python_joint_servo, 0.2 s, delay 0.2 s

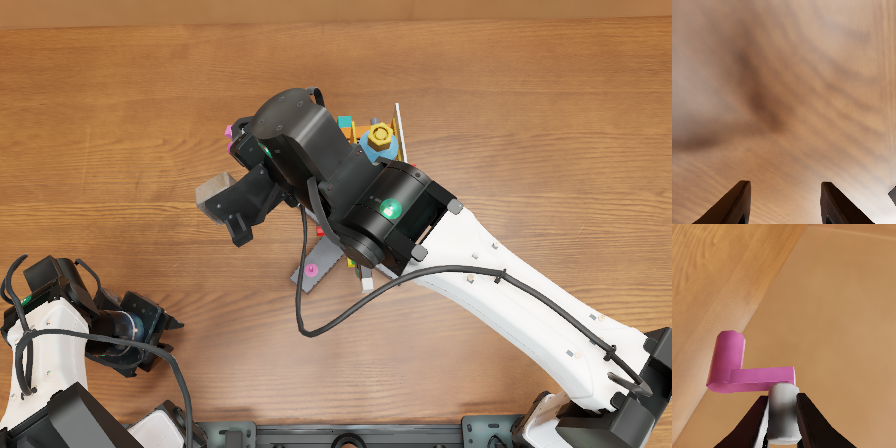R joints 50 98 99 -35 9 -94, 338 128 343, 65 55 -52, 26 48 84, 14. L joints 35 77 34 -56 23 -26, 159 278 51, 11 -40 -91, 87 -41 28, 36. Camera 21 36 913, 34 -1 -94, -2 -100 0
right.servo_j([0.880, 1.707, 1.731, -0.608, 0.151, -1.639])
right.gripper.move(0.014)
left.servo_j([0.606, 1.336, 0.598, -0.980, 0.394, -0.457])
left.gripper.move(0.036)

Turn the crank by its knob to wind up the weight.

right.servo_j([0.965, 1.792, 1.744, -0.720, 0.269, -1.644])
right.gripper.move(0.000)
